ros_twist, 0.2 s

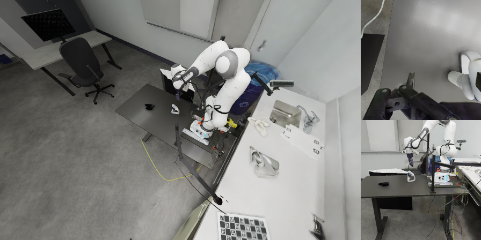R -142 -383 167, -3 13 -99, 97 24 0, 88. Camera 525 22 976, -45 -27 -85, -53 85 1

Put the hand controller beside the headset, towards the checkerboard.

twist: {linear: {x: 0.052, y: -0.015, z: 0.008}, angular: {x: 0.04, y: 0.02, z: 0.08}}
gripper: {position: 0.088}
